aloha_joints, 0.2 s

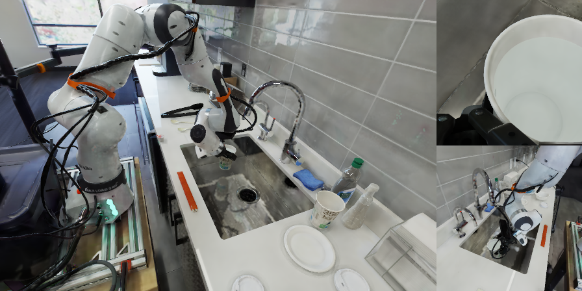R joints 33 37 -12 -128 156 149 16, 528 202 -46, 57 39 -72, 57 -82 2, 78. Camera 126 -602 628, 33 76 -56, 93 -36 6
[0.569, 0.641, -0.208, -2.230, 2.721, 2.598, 0.274, 0.88]

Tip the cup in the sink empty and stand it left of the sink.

[0.557, 0.449, -0.225, -2.407, 2.657, 2.592, 0.281, 0.89]
